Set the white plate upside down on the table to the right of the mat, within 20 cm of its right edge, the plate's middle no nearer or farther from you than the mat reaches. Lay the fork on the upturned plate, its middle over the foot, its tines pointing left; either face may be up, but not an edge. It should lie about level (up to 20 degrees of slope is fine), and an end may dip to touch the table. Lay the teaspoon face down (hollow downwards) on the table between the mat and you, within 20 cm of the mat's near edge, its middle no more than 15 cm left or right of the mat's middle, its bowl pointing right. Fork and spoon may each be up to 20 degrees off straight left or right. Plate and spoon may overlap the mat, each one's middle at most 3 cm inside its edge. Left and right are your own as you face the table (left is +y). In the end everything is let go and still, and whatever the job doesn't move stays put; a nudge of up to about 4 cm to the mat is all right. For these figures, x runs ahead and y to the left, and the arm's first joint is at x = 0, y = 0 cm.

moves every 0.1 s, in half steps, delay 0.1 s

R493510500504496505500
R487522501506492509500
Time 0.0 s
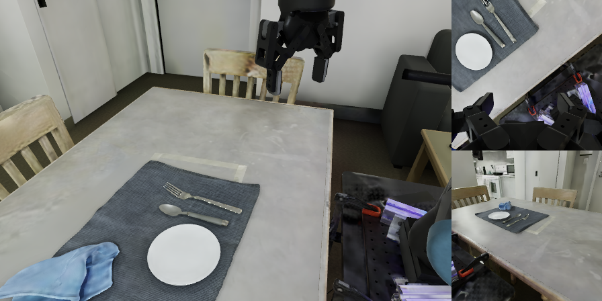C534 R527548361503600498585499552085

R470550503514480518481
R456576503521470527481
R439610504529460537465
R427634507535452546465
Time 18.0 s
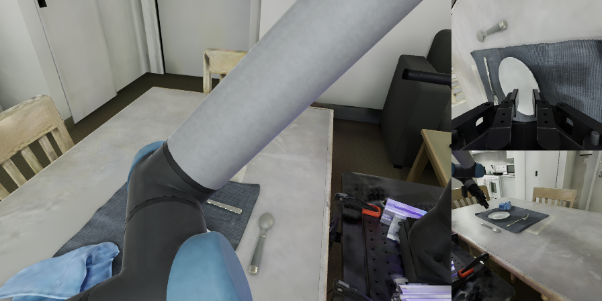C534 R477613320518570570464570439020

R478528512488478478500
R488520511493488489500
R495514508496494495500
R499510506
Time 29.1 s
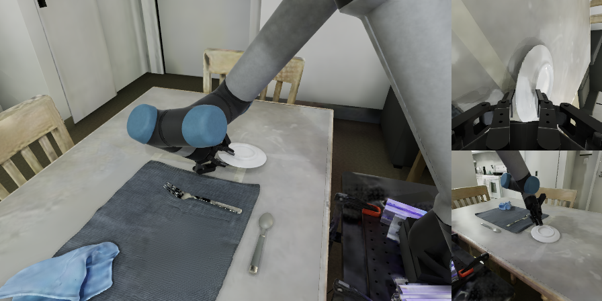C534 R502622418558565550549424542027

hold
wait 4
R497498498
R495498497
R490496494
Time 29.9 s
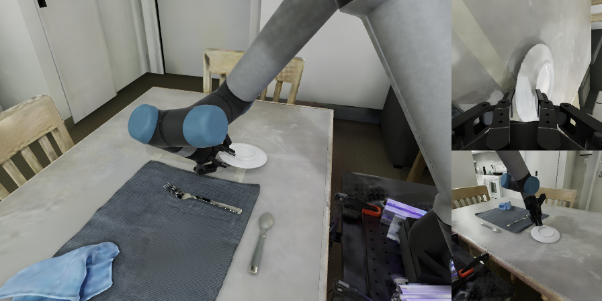C534 R502622418558565549549424542027

R483492489
R476476482499498502500
R471460475496496502500
R465442457486490510500
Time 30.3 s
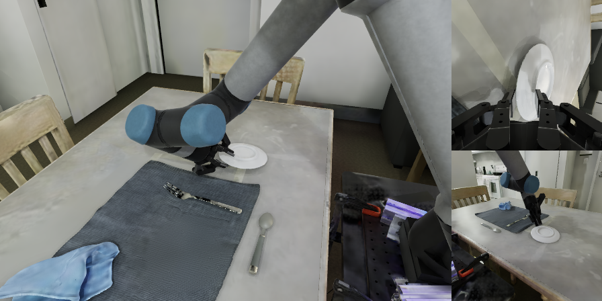C534 R501621417558565549549424542027

R462428441475484517500
R458428417457472532500
R457434395440462543500
R455454375427452553500
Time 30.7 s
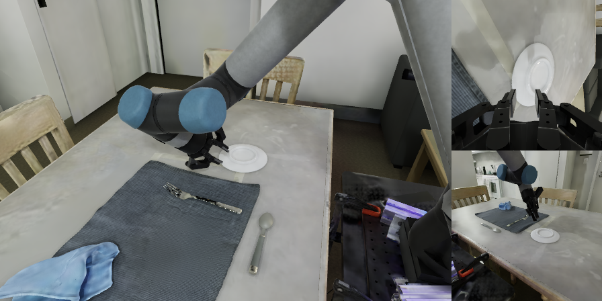C534 R497614410551573546551432552027

R454470363417446561500
R454496363419446562500
R455514368420446561500
R463530390434456553500
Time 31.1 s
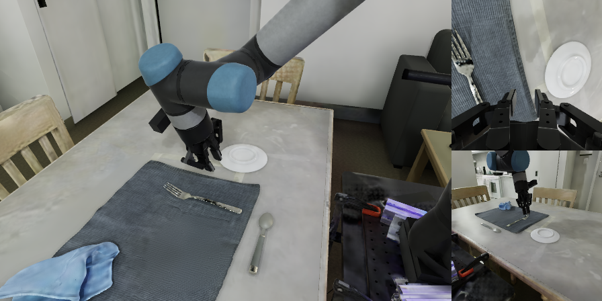C534 R492610395524594525550465579027

R469542410445464543500
R479540440463474529500
R486538463477484518500
R492526479488490511500
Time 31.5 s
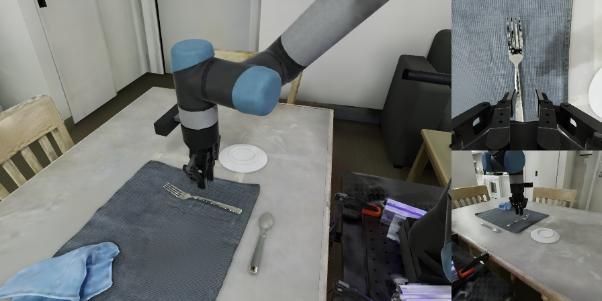C534 R488615383504600504540495591027

R495518490494496506500
R499512494
R499508497
R501506498
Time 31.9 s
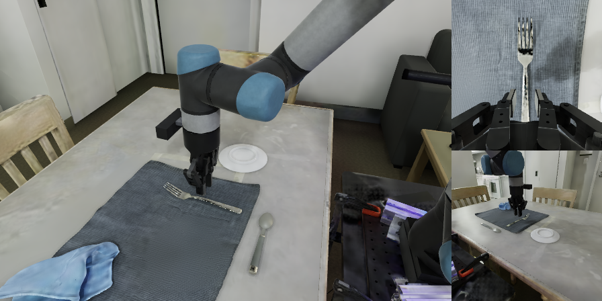C534 R488617381500600500538500593027

R500506500
R500506500
R500504500
hold
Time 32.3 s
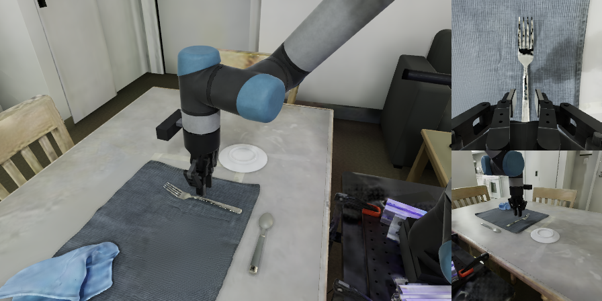C534 R488617381500600500538500593027

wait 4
R500504500
R499512502
R497526501
R494538501
R494542501
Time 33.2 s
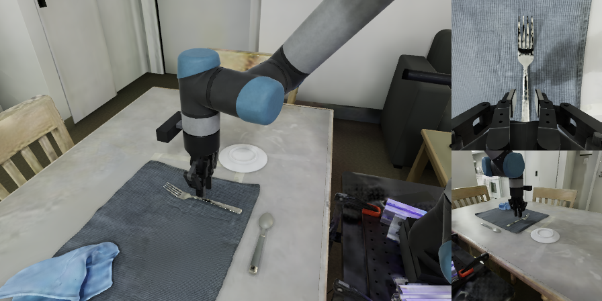C534 R487619381500600500538500593027

R494544501
R497536501
R498528499
R499518497
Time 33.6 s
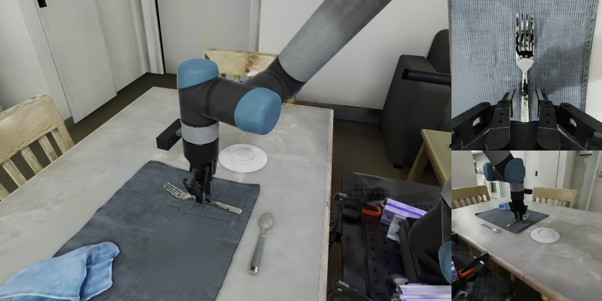C534 R487624382500600500538500593027

R499510497
R499506497500500500473
R499504497500500500473
R501502498500500500473
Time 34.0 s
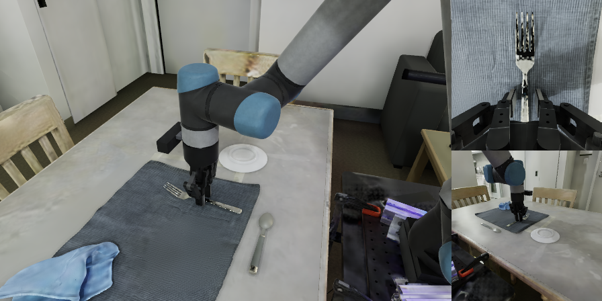C534 R487625382500600500538500593027

hold
R500500500500500500482
R500498500500500500491
R500488500500500500491
